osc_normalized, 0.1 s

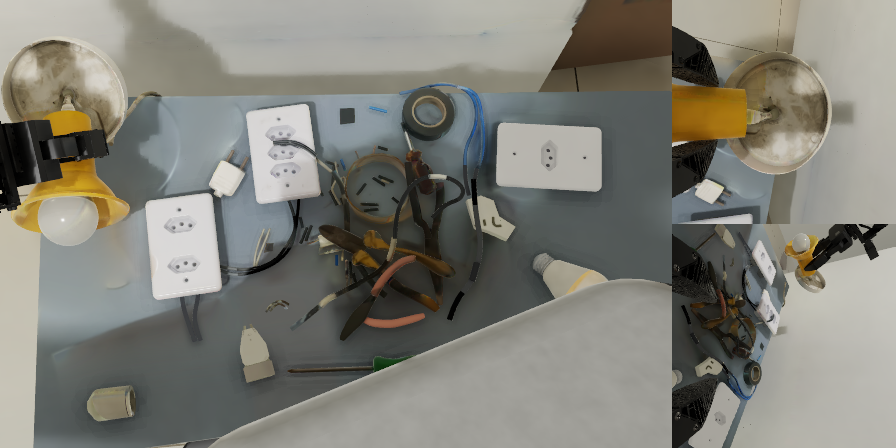R 226 -227 164, 76 56 -32, 57 -82 -7, 75. L 475 274 127, 38 -11 -92, 1 -99 13, 51. Camera 145 34 908, 26 -4 -96, -14 -99 0

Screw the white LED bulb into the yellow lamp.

[-0.017, -0.087, -0.134, -0.010, -0.008, 0.008, -0.63, 0.016, 0.029, -0.097, 0.015, -0.002, -0.010, 0.78]
